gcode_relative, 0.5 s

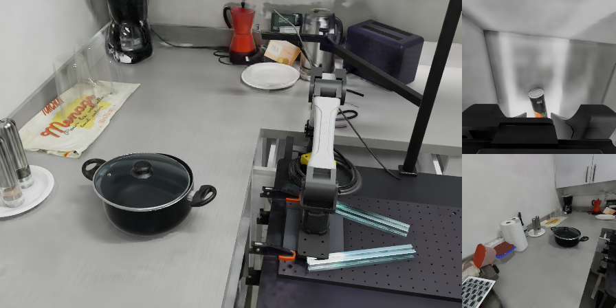R -34 -481 -124, 7 -30 -95, 0 -95 30, 54. Camera 57 845 884, 14 -80 -58, -99 -17 0

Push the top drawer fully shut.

G91 G1 X15.7 Y32.3 Z54.6 A9.5 B1.3 C-0.3 S13.5
